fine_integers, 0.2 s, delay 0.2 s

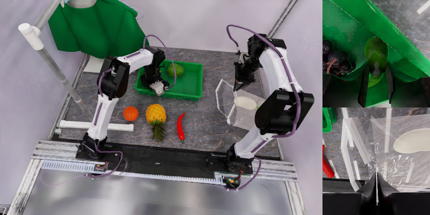R 314 -304 193, 18 7 -98, 2 -100 -7, 1. L 411 125 30, -8 1 -100, -67 74 6, 26. Camera -184 13 837, 49 2 -87, 8 -100 2
31383,-30414,19306,-30553,-145,-2762,147,41129,12509,2956,11042,-28637,-551,2577

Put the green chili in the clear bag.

31394,-30413,19321,-30552,-145,-2769,0,39729,9077,9957,9665,-29024,1982,0
